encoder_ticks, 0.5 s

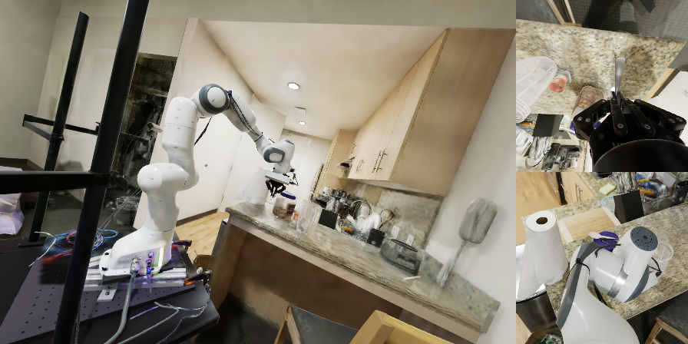R joints -54 -7 47 -123 27 131 -57, 587 -5 152, 28 21 -93, -57 82 2, 5. Camera -208 -668 344, 68 73 -8, 71 -63 30
1439,1965,2584,651,2350,3534,1405,5

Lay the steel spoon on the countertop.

1437,1947,2626,519,2362,3719,1561,0
